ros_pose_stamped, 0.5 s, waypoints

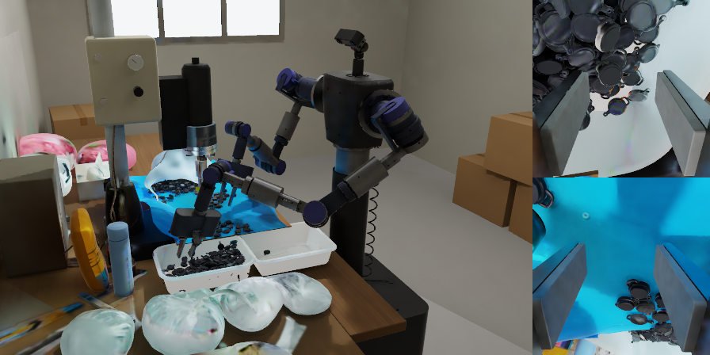R 467 -114 148, 37 23 -90, -74 67 -13, 36. L 698 209 119, 29 -17 -94, 95 19 26, 37. Camera 935 1678 930, -32 -88 -34, -94 34 0
right_pose: {position: {x: 0.4673, y: -0.1144, z: 0.1485}, orientation: {x: -0.408, y: 0.885, z: 0.030, w: 0.222}}
right_gripper: {position: 0.0361}
left_pose: {position: {x: 0.6976, y: 0.2090, z: 0.1190}, orientation: {x: 0.636, y: 0.752, z: 0.031, w: 0.170}}
left_gripper: {position: 0.0365}

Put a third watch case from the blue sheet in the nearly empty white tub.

right_pose: {position: {x: 0.4715, y: -0.1935, z: 0.1441}, orientation: {x: -0.303, y: 0.932, z: 0.011, w: 0.200}}
right_gripper: {position: 0.0347}
left_pose: {position: {x: 0.6977, y: 0.2089, z: 0.1190}, orientation: {x: 0.636, y: 0.752, z: 0.031, w: 0.170}}
left_gripper: {position: 0.0349}
